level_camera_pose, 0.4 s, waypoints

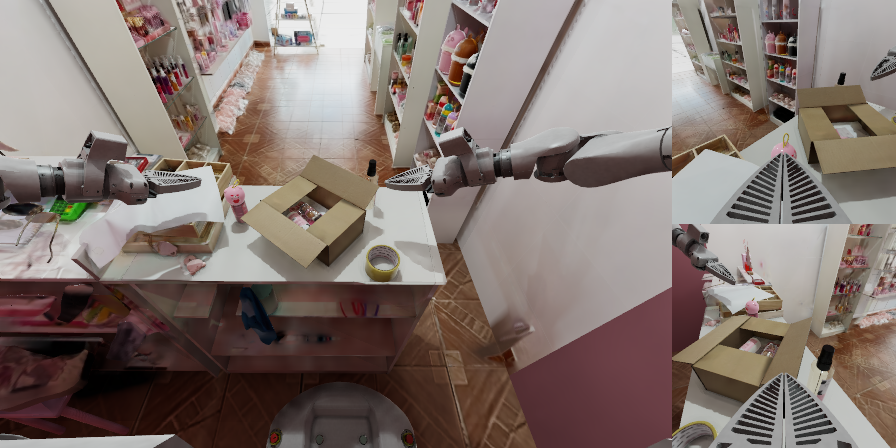R 145 451 555, -79 50 35, 38 -4 92, 0. L -349 431 534, 62 50 60, 70 0 -71, 0. Base. Head 0 48. Camera 624, 0 74 67, 100 0 0
R536613389421550535538496592000 L413608383562550560570500429000 B500500500 E500500

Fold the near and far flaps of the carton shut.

R545618390425558533537495593000
